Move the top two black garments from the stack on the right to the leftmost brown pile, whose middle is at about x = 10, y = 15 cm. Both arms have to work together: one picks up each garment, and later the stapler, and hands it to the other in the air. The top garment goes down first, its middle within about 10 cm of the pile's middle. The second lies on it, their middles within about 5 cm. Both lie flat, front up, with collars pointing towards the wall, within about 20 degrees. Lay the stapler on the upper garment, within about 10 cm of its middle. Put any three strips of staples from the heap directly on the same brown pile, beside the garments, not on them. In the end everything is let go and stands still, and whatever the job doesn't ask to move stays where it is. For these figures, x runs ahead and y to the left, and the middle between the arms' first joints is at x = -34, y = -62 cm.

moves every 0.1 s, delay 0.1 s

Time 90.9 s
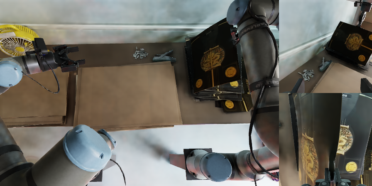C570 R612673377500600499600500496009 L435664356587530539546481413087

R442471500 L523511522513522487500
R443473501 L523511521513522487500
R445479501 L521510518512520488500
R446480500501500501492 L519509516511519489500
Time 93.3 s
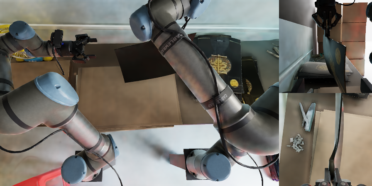C570 R512655370500600500517500401008 L448670368600500501501500400087

R478500497501512500492
R482500498500510500492
R489499499500505500492
R494499498
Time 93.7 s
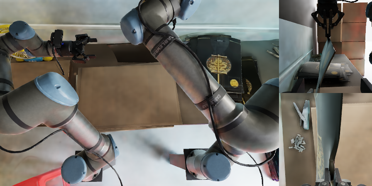C570 R505655369500600500501500400008 L448670368600500501501500400087

R497500498
R498499498
R498499499
R498499498
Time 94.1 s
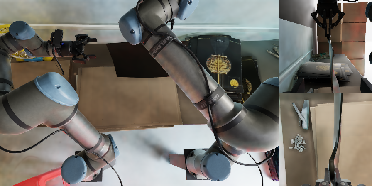C570 R505655369500600500500500400008 L448670368600500501501500400087

R498499499
hold
hold
hold
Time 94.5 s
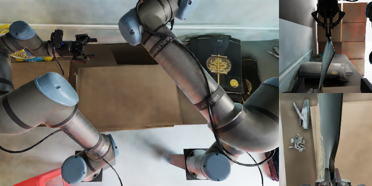C570 R504655369500600500501500400008 L448670368600500501501500400087

hold
hold
hold
hold
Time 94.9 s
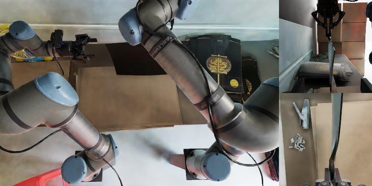C570 R504655369500600500501500400008 L448670368600500501501500400087

hold
hold
hold
hold
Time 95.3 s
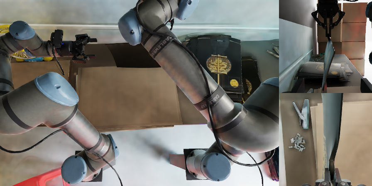C570 R504655369500600500501500400008 L448670368600500501501500400087

L509503500
L517506500
L531513500
L538517499
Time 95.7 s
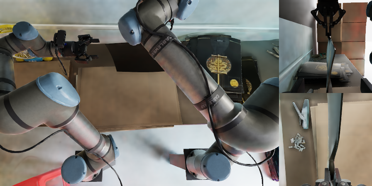C570 R504655369500600500501500400008 L451672369600500500500500400087

L538525499
L531529499
L520538500
L513544500
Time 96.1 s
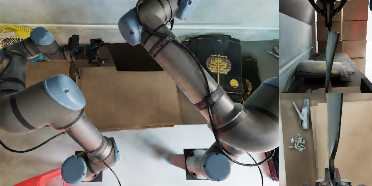C570 R504655369500600500501500400008 L464681368600500500500500400087

L506540500
L504531500
L502516500
L501507500
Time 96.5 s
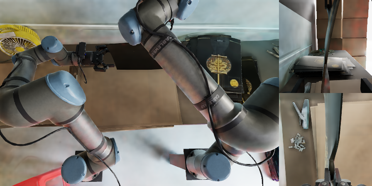C570 R504655369500600500501500400008 L466694369600500500500500400087

hold
hold
hold
hold
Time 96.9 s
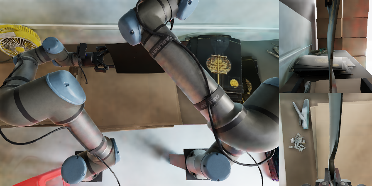C570 R504655369500600500501500400008 L466695368600500500500500400087

hold
L500500500500499500460
L500500500500499500460
L500500500500500500460
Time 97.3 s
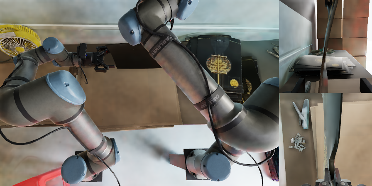C570 R504655369500600500501500400008 L466695368600500501501500400077

L500499500500500500460
L500500500500500500460
L500500500500500500460
L500500500500500500472
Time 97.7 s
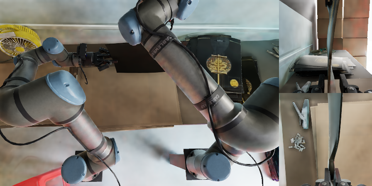C570 R504655369500600500501500400008 L466695368600500501501500400019

L500500500500500500488
L500500500500500500490
L500500500500500500490
L500500500500500500490
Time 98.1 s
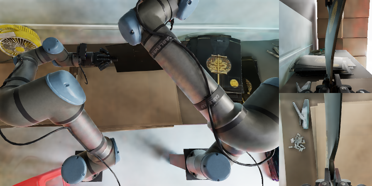C570 R504655369500600500501500400008 L466695368600500501501500400010

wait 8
R500500500500500500523
R501500500500500500523
R506497500500499500523 L494499497
R511494500500498500514 L488497494
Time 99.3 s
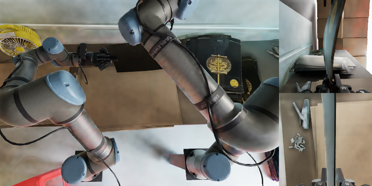C570 R504655369500600500501500400024 L466695368600500501501500400010

R527488500500494500500 L471493484
R541484501500492501500 L459490477501500500490
R557485500500485501500 L444488469504499501490
R565490499500481500500 L439488466507498502490
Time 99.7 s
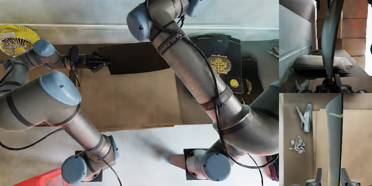C570 R514651369500600500510500400031 L455692362600500501501501400010

R571499498500476500500 L435491463513496504490
R571506497500476500500 L435494463517496505490
R569515495501476499500 L435497463522494506490
R566520492502477499500 L434499464524493507490
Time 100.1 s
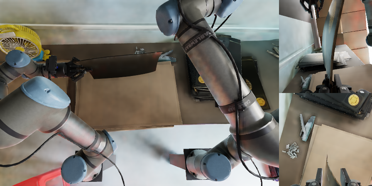C570 R537651368500600500538500408031 L432689349600504506505517402010

R564528490502479499500 L434501463527492508490
R563532488502480499500 L434501463529492508490
R562535487502481498500 L435501464529492509490
R562536486503481498500 L436502465528491509490
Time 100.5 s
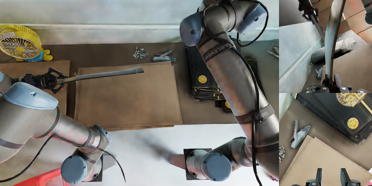C570 R560662365501600502562501422031 L408689336598510518511550414010

R561537486503482498500 L437503467526490510490
R561537485503482499500 L437503468524489510490
R561537486502481498500 L438504473521487511490
R562537486502481498500 L438504475518485512490
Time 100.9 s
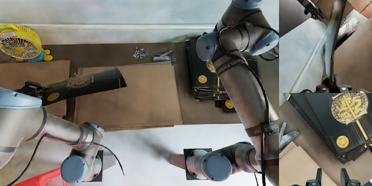C570 R581675360503600506579502439031 L386690323593514535513576436010

R561537486503481498500 L440505479515482513490
R561537485503482499500 L440505481513479513490
R560537485503481499500 L442507485511477513490
R560538485502482498500 L442508486509476513490
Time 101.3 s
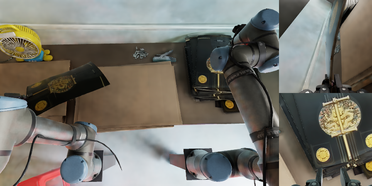C570 R603689356503599510592501460031 L364692315579519558512588454010

R555535486502483498500 L443508489507474513490
R550532487502485498500 L444508489506473513490
R536521491501489499500 L444508491505472512490
R525515493501493500500 L444508491504472512490
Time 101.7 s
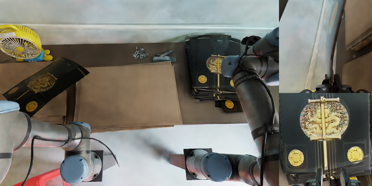C570 R621701351503599513598500480031 L343695311552524582510594466010

R511506497 L445509491504472512490
R506503498 L447510490504473512490
R502500499 L452515491503476511490
R502500499 L456519491502478510490
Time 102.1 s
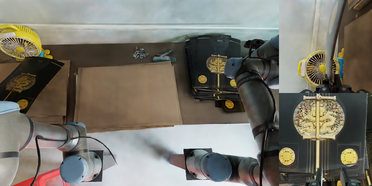C570 R625703350502599514599500485031 L323699307517525595506596473010

R502500499 L467528492500483507490
L475534492499487505490
L486543494498493502490
L492546494497496502490
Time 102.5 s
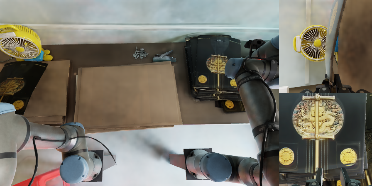C570 R626703350502599514599500485031 L312709304495526596502597474010

L497546495497498500490
L499543495497499500490
L500538496
L501535497
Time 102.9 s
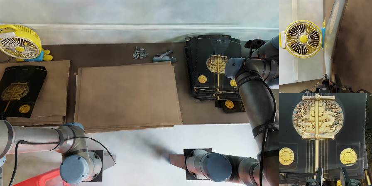C570 R626703350502599514599500485031 L310725302492529595502596471010

L501530498499500500490
L501526498
L500518498
L500512498
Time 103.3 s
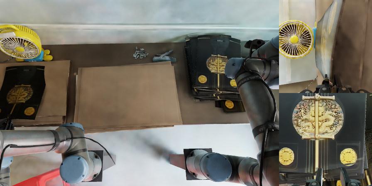C570 R626704350502599514599500485031 L310736302492530595502595470010

L500506499
L500503499
hold
hold
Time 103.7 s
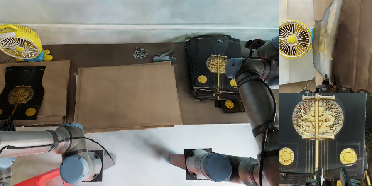C570 R626703350502599514599500485031 L310738301492530595502595470010

hold
R509506508499501500500 L501500500499500500522
R517511516498501500500 L501500500499500500522
R533520530496501500500 L500501497494500499522
R542525537495501501500 L500501494489500499511
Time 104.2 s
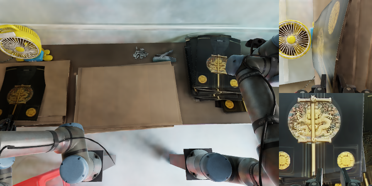C570 R630706354502599512599500484031 L310738301492532595503595469026

R549530543494501501500 L500502486483500499500
R548530542494501501500 L501501480481500499500
R544530540494501501500 L502495474485500499500
R542530536494501501500 L503488472490500500500
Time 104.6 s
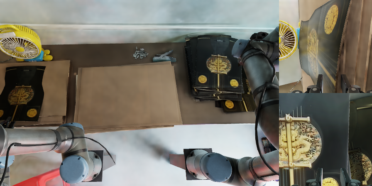C570 R646716369501600505598500483031 L311739296493549587504587451031

R532530527496501501500 L508470477496500500500
R524529520497500501500 L512456484
R512527510 L514452493
R506525507 L512459497
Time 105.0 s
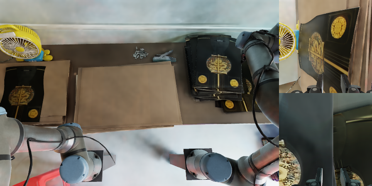C570 R657726378500600500598500482031 L314728289494554584505584446031

R501520502 L507477499
R500518500 L502489499
R500511499
R500509500
